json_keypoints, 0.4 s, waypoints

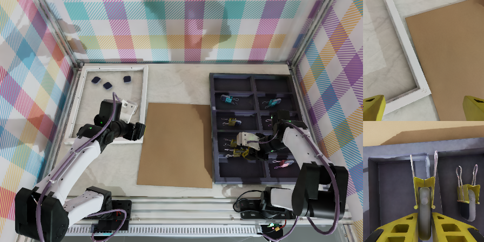R 199 -232 93, 8 56 -83, 99 -10 2, 10. L 289 205 160, 58 -25 -77, -38 -93 2, 73. Camera -167 10 960, 51 0 -86, 0 -100 -1
{"right": {"points": [190.2, -299.2, 191.7, 184.2, -230.6, 92.2, 214.3, -233.8, 92.8]}, "left": {"points": [218.6, 235.8, 252.8, 271.2, 162.5, 161.0, 306.3, 248.5, 159.5]}}

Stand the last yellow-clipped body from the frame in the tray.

{"right": {"points": [170.5, -315.2, 191.6, 160.4, -240.3, 97.9, 180.4, -240.5, 97.7]}, "left": {"points": [221.5, 234.3, 253.8, 276.7, 161.8, 163.1, 311.1, 247.6, 162.6]}}
